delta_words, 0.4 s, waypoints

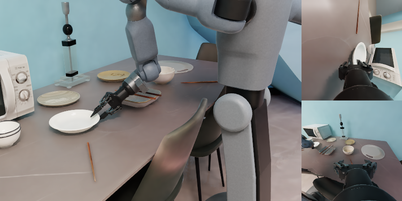R 402 274 1672, -78 59 20, 25 1 97, 103. L -229 512 1140, -75 59 -31, -54 -81 -24, 28. Camera 541, 0 36 93, 100 0 0

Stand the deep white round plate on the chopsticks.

L down 2 near 1 close 28
